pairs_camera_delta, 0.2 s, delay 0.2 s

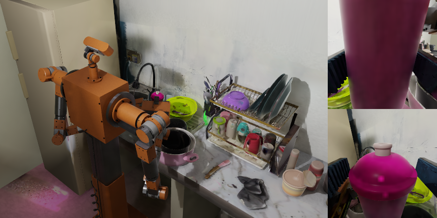R -39 -72 1896, 5 -62 78, 100 6 -1, 88. L -44 -26 1942, 98 -22 2, 14 56 -82, 67. Camera 1451, 0 -83 -56

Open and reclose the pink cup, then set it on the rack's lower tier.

R: position x=+1 y=-5 z=+5 rotation rx=-0.2 ry=+0.3 rz=-0.2 | L: position x=+0 y=+0 z=+0 grip=-40
